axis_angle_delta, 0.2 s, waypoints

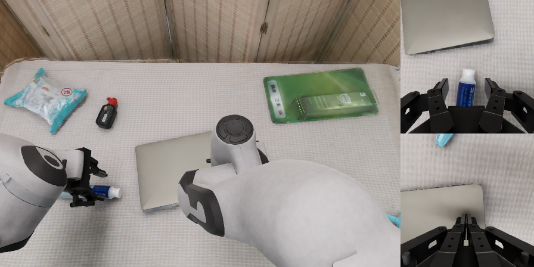R 389 -32 61, 0 0 -100, -97 -23 0, 1. L 313 302 97, 10 -35 -93, -98 -20 -2, 54. Camera 144 -18 886, 41 9 -91, 15 -99 -3

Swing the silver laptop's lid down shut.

right position: 0.0 0.1 -1.1; rotation: 0.92 0.39 0.02 0.4; gripper: 0.0
left position: -0.2 1.5 0.2; rotation: 0.94 0.19 -0.30 6.7; gripper: 7.0
